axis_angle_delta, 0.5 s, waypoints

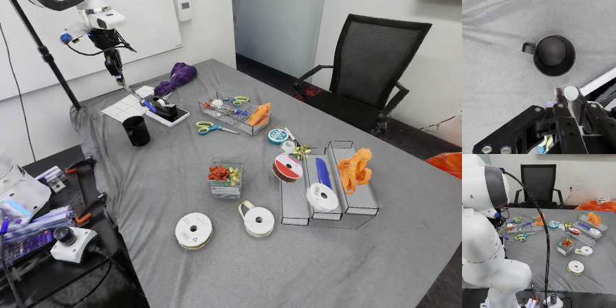R 410 125 273, -6 1 -100, 38 93 -1, 13. Camera 301 -730 599, 38 63 -68, 81 -58 -8

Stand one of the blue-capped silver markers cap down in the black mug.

position: -2.7 0.5 0.8; rotation: 0.50 0.76 0.41 4.4; gripper: 0.0
